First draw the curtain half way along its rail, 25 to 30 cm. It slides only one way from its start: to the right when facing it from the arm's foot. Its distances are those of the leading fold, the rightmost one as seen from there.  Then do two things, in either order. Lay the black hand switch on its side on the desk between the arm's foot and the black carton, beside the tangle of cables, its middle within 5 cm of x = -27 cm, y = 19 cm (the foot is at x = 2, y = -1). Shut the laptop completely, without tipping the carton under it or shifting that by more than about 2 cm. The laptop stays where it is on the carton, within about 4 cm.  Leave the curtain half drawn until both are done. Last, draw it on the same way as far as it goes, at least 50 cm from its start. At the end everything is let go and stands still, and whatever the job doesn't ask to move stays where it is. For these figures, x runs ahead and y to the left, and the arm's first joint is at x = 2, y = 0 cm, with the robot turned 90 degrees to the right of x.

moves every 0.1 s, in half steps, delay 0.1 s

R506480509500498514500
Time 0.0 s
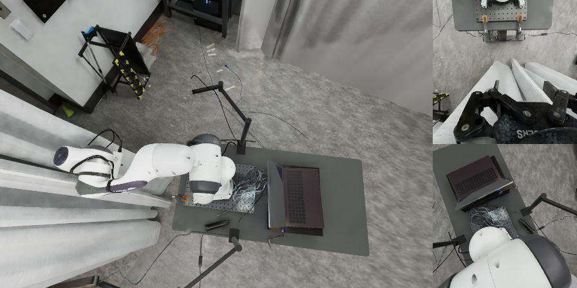C572 R382762295515599500486502401088e493682291

R512462518501496530500
R522448525502494538500
R520454524503494534500
R505458528501496533500
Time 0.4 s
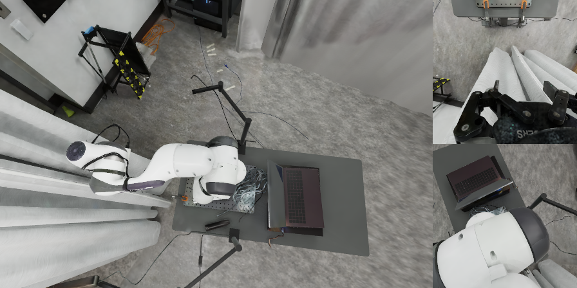C572 R384753299494600501489500401088e508685290

R503456531501496533500
R507450532502496536500
R507450529503496534500
R501452533503496534500
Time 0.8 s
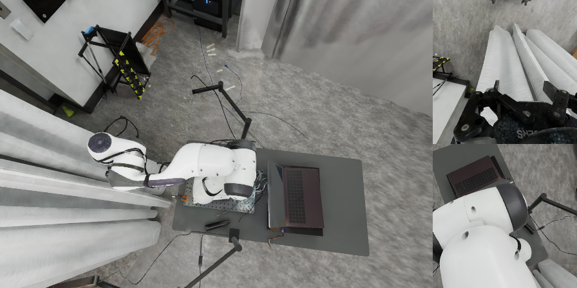C572 R385742305469595502492499400088e524690289

R498452535503498534500
R498452535503498534500
R498452535503498534500
R495450535503498534500
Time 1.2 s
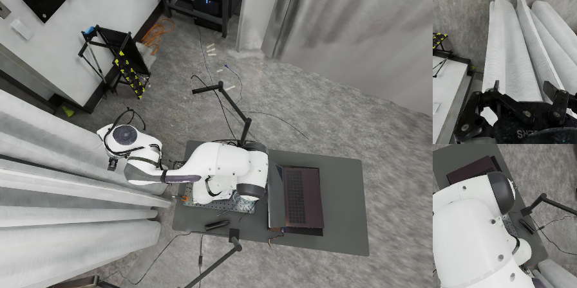C572 R384731312447584503494500400088e536697289

R492450536503498534500
R490450532503498534500
R485452531502498536500
R482454529502498536500
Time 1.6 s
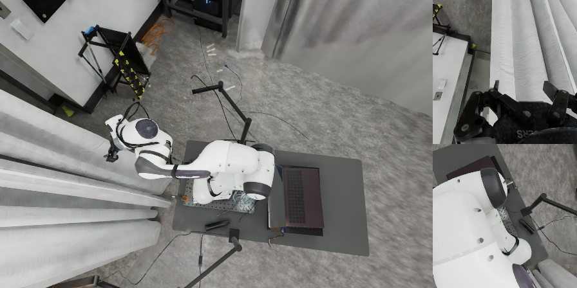C572 R382720319427568505494501400088e542703290

R480456528502498536500
R477460523500498534500
R475464519500498534500
R484482509501498520500
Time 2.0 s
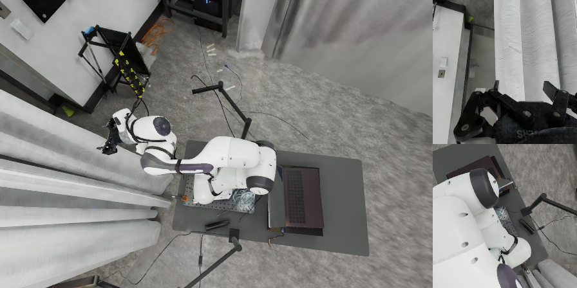C572 R378710325412547505495501400088e545705295

R494498501
hold
hold
hold
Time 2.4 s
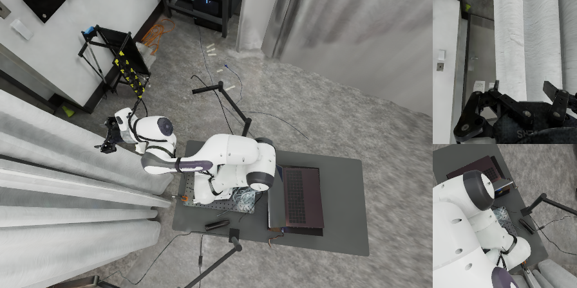C572 R376709326409542505495501400088e544705298

hold
R473512503
R446526504
R441526505
R443522504
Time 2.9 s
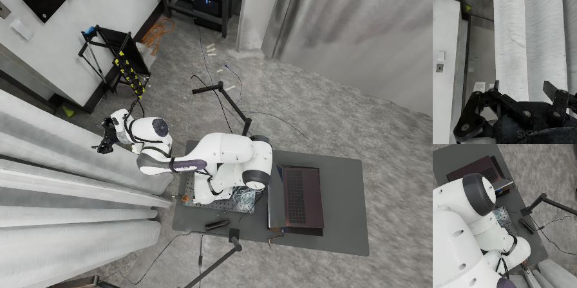C572 R370713326410543505495501400088e539700299

R448520505
R449522503
R457516502
R475508504
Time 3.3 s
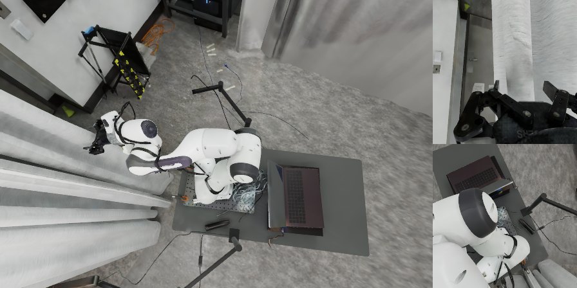C572 R359718327410542505495501400088e528693304

R489504502502500501460
R493502500502500501460
R498498499500500500460
R502498501500500500460
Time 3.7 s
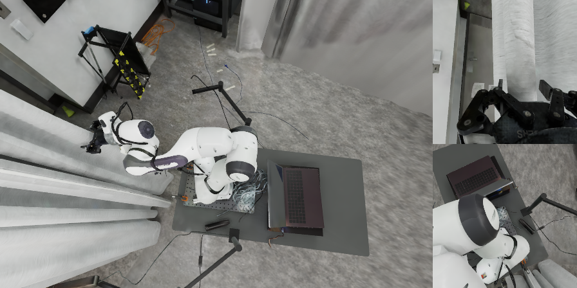C572 R357719327409542505495501400070e525692305

R502498501500500500460
R499498504500500500460
R500500503500500500460
R500498503500500500460
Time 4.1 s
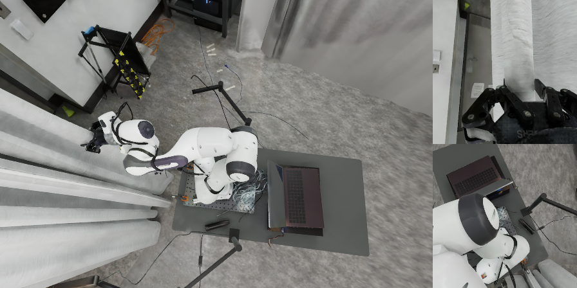C572 R357718327410542505495501400057e525692305

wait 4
R506498516
R513498531
R522498552
R528498561
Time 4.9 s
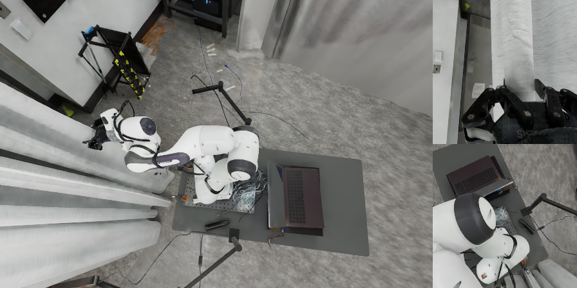C572 R359718331410542505495501400057e527693306

R524498553
R522498552
R524498553
R530498565
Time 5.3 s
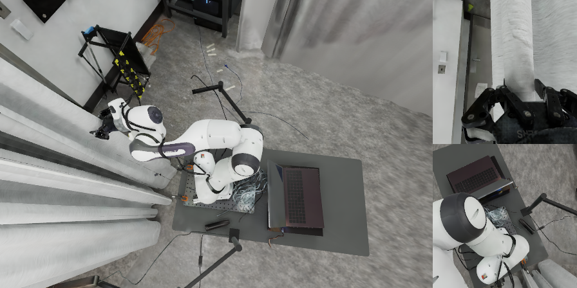C572 R365718343410542505495501400057e531697310

R517498541
R516498536
R519498543
R531498568
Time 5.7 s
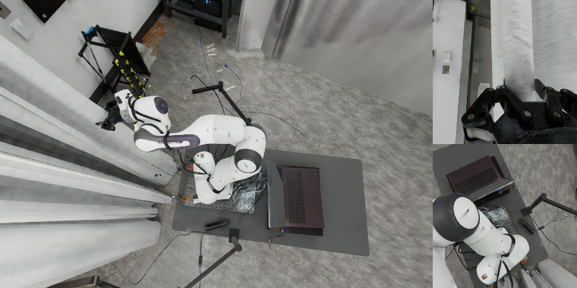C572 R369719353410542505495501400057e535700313

R519498545
R515498535
R519498540
R530498565
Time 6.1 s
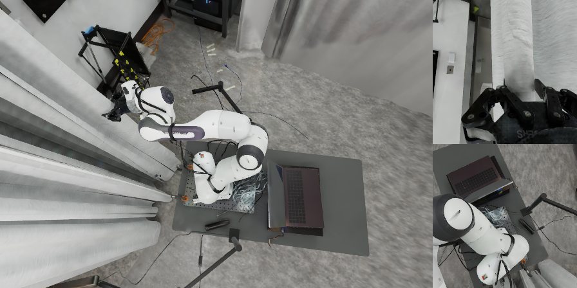C572 R374719363410542505495501400057e537703315

R521498544
R516498536
R519498543
R526498557
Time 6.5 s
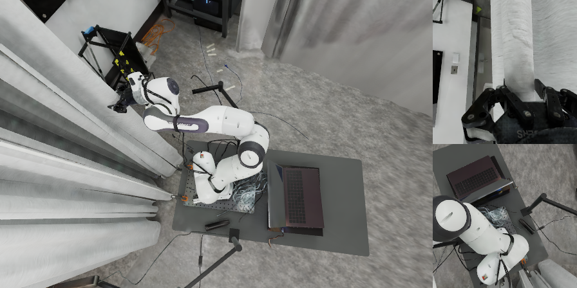C572 R379719374410542505495501400057e539705318

R528498558
R525498552
R519498540
R513498526
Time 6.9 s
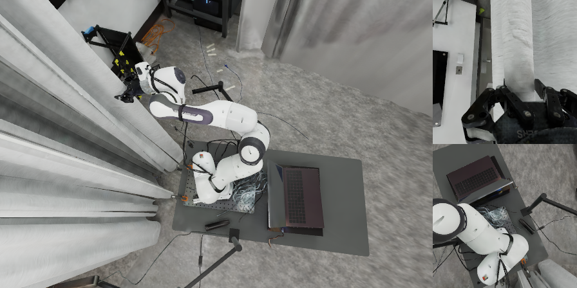C572 R385719386410542505495501400057e540708321

R500498503499500502531
R500498497499500502531
R498498496499500502531
R497500493500498500523
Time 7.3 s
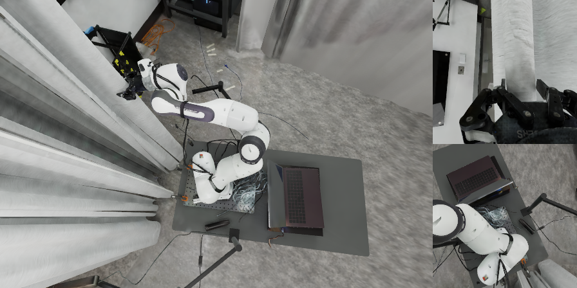C572 R386718389409542505494501400070e541708322

R497500490500498500513
R497500493
R497498493
R498498496
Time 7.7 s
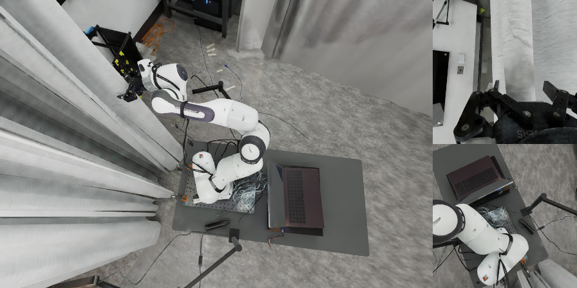C572 R386718388409542505495501400088e541709322

hold
hold
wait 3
R528488495501500498500
R554474489500502497500
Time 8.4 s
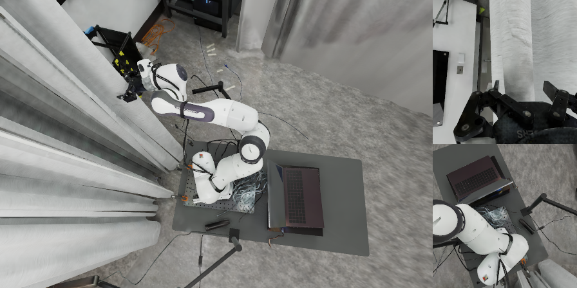C572 R386718388409542505495501400088e542709321

R568470487
R560476476499502492500
R548476470498502489500
R548472470499504487500
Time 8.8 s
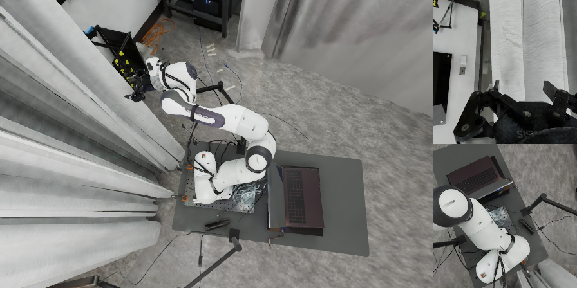C572 R398712385411545506494500400088e548712312

R553474466499506487500
R550478460498506486500
R543476459498506486500
R543476457499506484500
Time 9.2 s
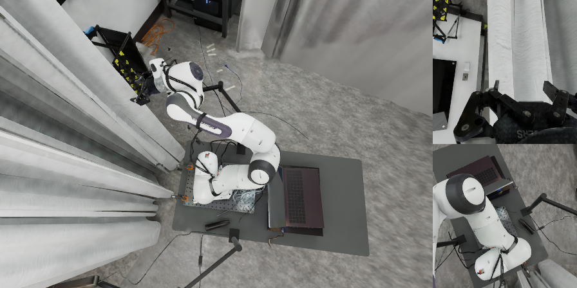C572 R409707377416553509490500401088e550712300

R539478454497506483500
R535480454497506483500
R521488473500504490500
R514490480499504492500
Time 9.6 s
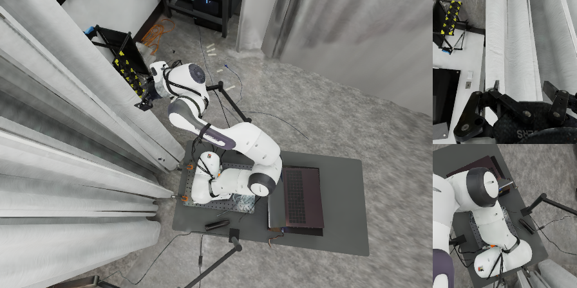C572 R416702368423562512485500401088e551712290

R513494478499504492500
R517488473500504490500
R515490479500504493500
R510494485499502494500
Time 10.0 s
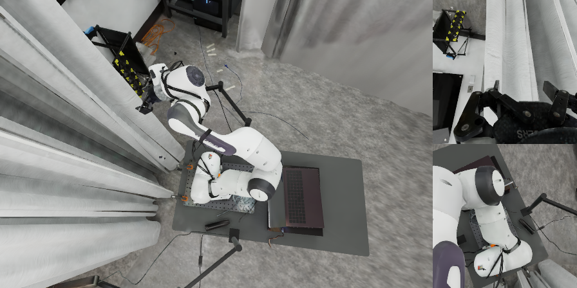C572 R419700364427567514482501402088e550711287

R505496486
R506496487499502494500
R508496486
R508494486501502496500
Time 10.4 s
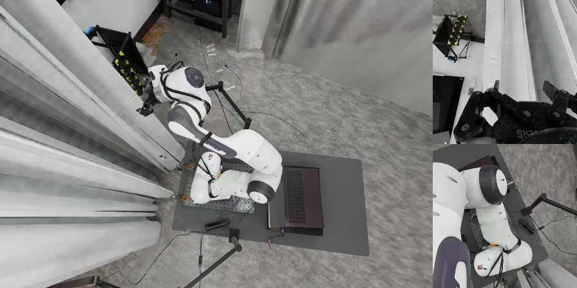C572 R421700361429569515481501402088e550711285

R504496491
R503498495
hold
hold
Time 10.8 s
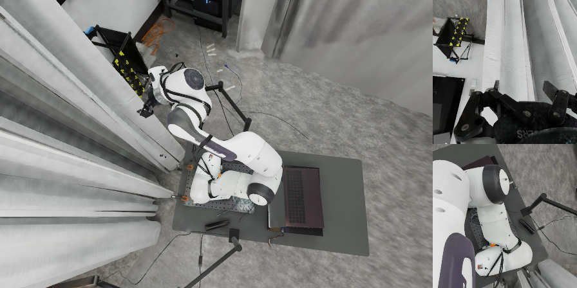C572 R422699360430570515480502402088e550711284

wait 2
R496500495e496496502
R488502486498496499500e497496508
R475504470500490497500e499496519
R463506455500484497500e500496532
R456508440498480496500e500496539
R453510428499476494500e499496546
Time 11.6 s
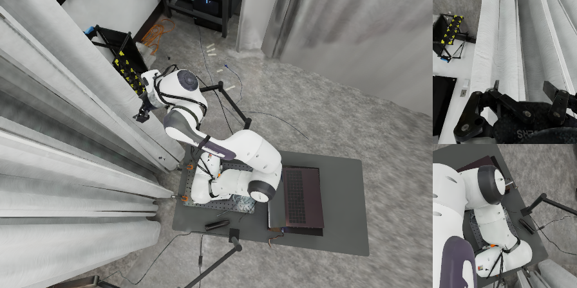C572 R417700352430571509489501401088e550711288

R447512412499472494500e498496552
R446514396499468494500e495498560
R451516382499466494500e493498566
R458516368502462494500e489500571
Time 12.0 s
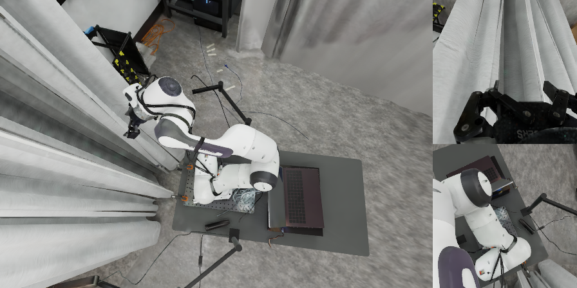C572 R406703332433574493511501401088e549710299

R467518355502458494500e482498575
R481522345501456491500e477498579
R497522337501454491500e470498581
R512522330503452492500e461498583
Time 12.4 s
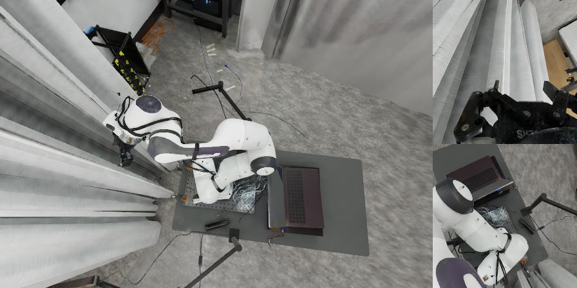C572 R400707300443578474543501410088e545710315

R530524328505450493500e453498582
R552526329506448492500e444498580
R573526334506446492500e435498579
R592528340507446493500e426498575
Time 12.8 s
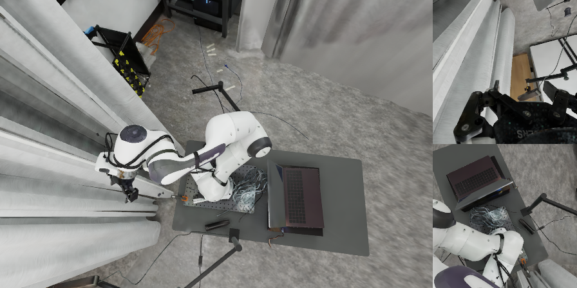C572 R409713263462582459575501433088e535710332

R610530350509446494500e417498569
R628530365509444494500e412498560
R644528386509444494500e407498552
R654530405511444495500e401498543
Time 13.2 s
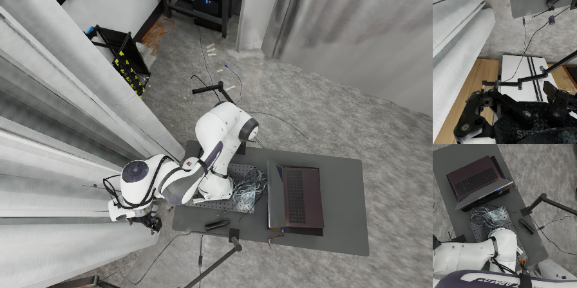C572 R435719233485587453596501471088e517710346

R665532425511444498500e397498535
R670532446513444499500e395498524
R671530468512446501500e394498516
R669530489512446501500e395498507
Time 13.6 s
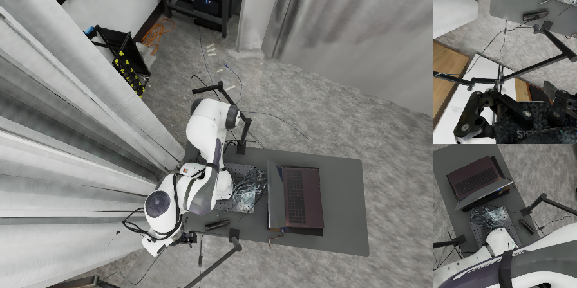C572 R470726218505591459599501514088e496710353

R664532510510448502500e396500498
R656532529512448504500e400498489
R647530544511450505500e405498482
R634528557508452506500e411500474
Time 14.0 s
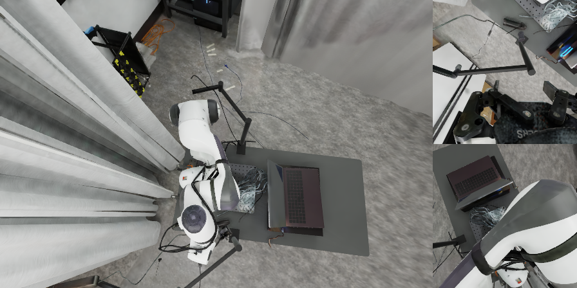C572 R505733222517594472585501553088e475710353

R618528568508454506500e416502470
R604528578508458506500e421502467
R592526581507460507500e427500461
R579524582504462508500e434500459
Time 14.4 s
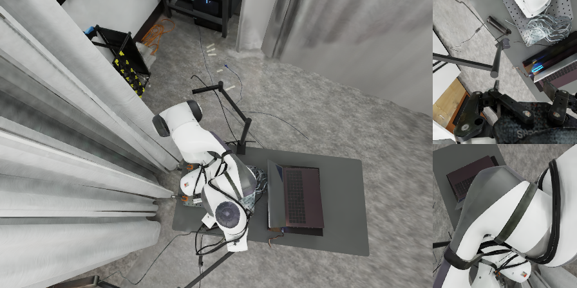C572 R529739237520597484562501579088e458709346

R566524580504464508500e442500457
R553522578505466506500e451500458
R542520573504470505500e457500460
R533518565501474506500e464500465
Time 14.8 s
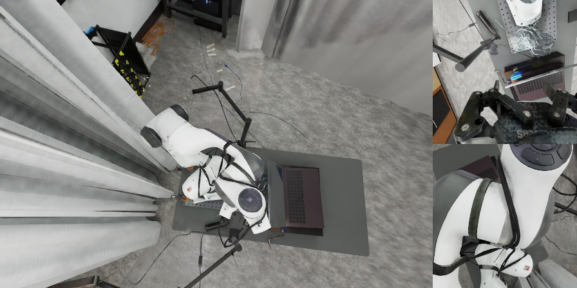C572 R543744255517598492538501592088e446710337

R525516559501478506500e471500468
R518514551502482504500e476500471
R512510538502486504500e482500477
R508508527500490503500e489500485
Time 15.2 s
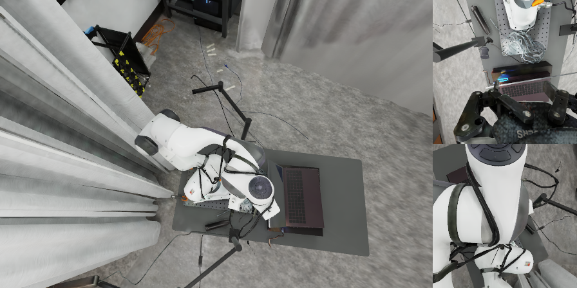C572 R547747266515599496523501597088e440710331

R506504516e494500491
R503502507e500500497
hold
hold
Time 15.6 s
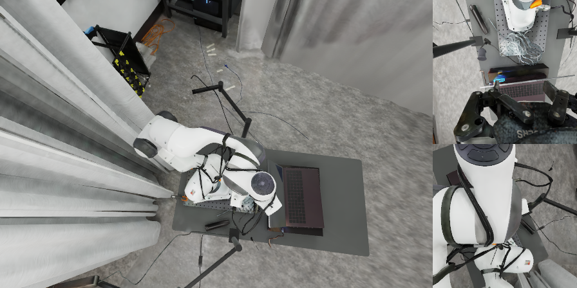C572 R548747269514599496520501598088e438710329

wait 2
R504528512501492506460
R507556522501484513460
R508558523501486513460e526494526
R511554515500490507460e534498539
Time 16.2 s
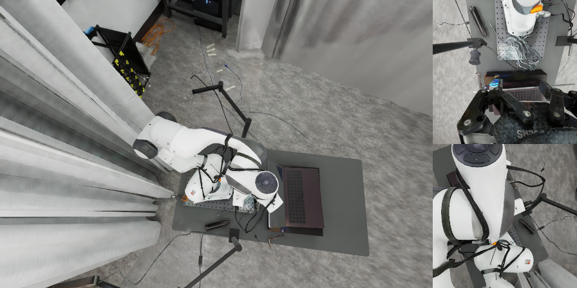C572 R549755272508600498513501599070e439709329

R506556512500490507460
R507558515501490508460
R514556515501492506460e516492509
R515558510501494506467e528494520
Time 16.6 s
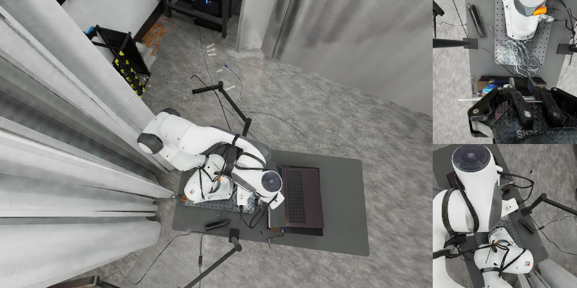C572 R550766276503600499505501600028e443708333

R512558504499494504477
R524554500500496500488
R538552502
R533550501e540476501
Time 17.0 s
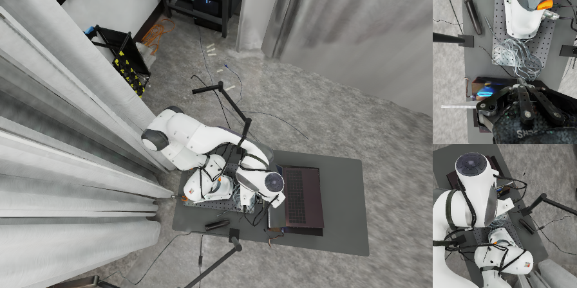C572 R554778277501600499502501600000e448706335

R546514498e555470505
R559478495
R559474500
R554480499
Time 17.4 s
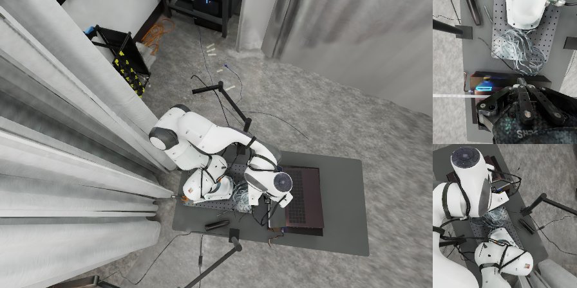C572 R563780276501600499502501600000e457700333

R566474497
R567472498
R567478498
R571480496
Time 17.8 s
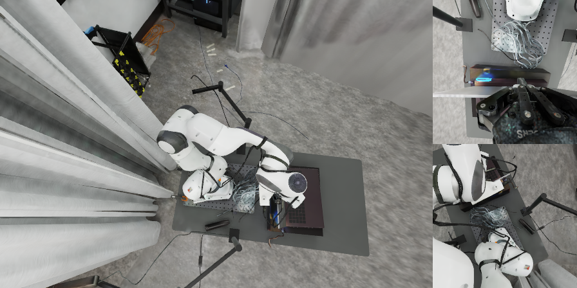C572 R574775276500600500502500600000e466693328

R568484497
R570490498
R573492497
R567492498
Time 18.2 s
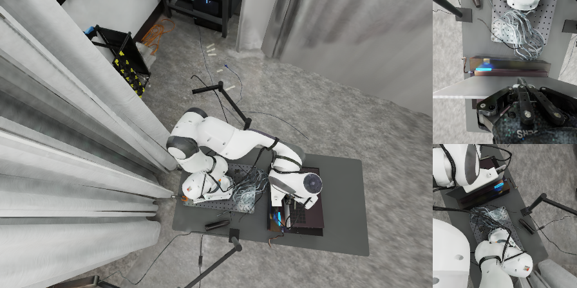C572 R586772276500600499502501600000e476688322

R567498498
R573502497
R570504498
R567512498
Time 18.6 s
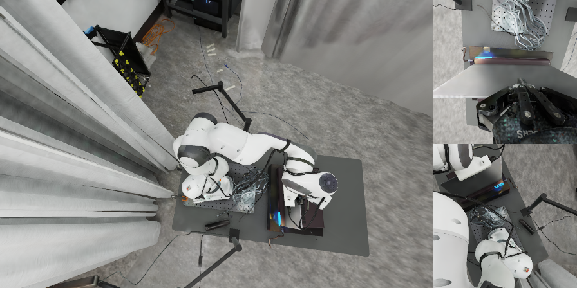C572 R599771275500600499502501600000e486685314

R573512497
R570512498
R568518497
R568524497
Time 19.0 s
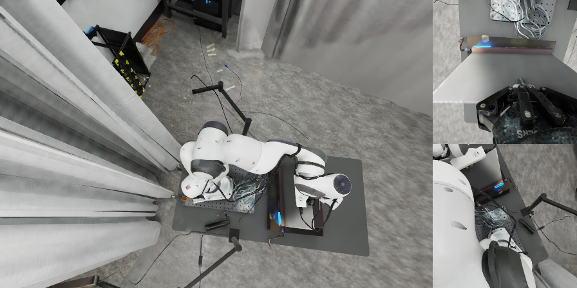C572 R611774275500600500502500600000e497683303

R563524498
R561530496
R561534496
R558534497
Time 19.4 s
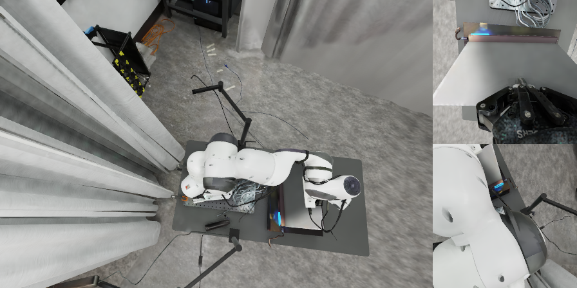C572 R623779275500600499502501600000e506684291

R556542497
R553546498
R547544499
R544550499
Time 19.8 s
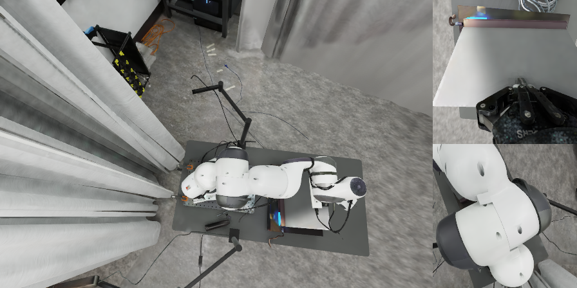C572 R633787274500600499502501600000e516688279

R541554497
R538554498
R536560498
R528556498
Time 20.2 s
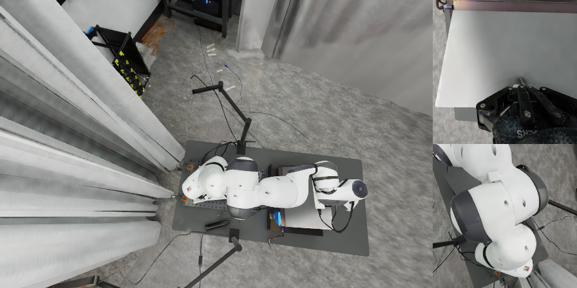C572 R640797274501600500502500600000e525694272

R526556498
R516538499
R510530500
R508528499
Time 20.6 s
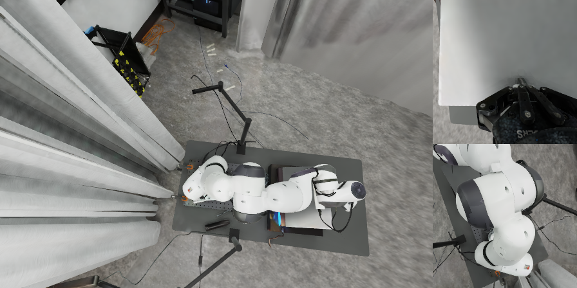C572 R644805274501600500502500600000e531698269

R508536499
R508534499
R506524499
R503520500
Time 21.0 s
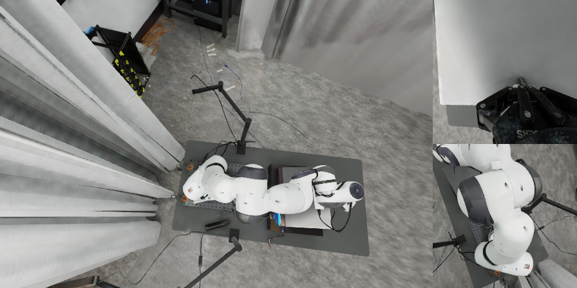C572 R646810274501600500502500600000e533700268

R503522500
R504524501
R504524501
R503518500
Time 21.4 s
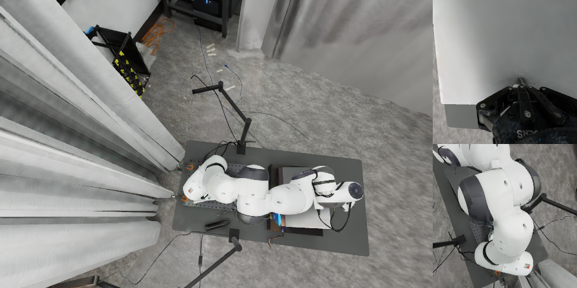C572 R646813274501600499502501600000e534702267

R503512500
R501508498
R501508498
R501508498
R501508498
R501508498
R500506500
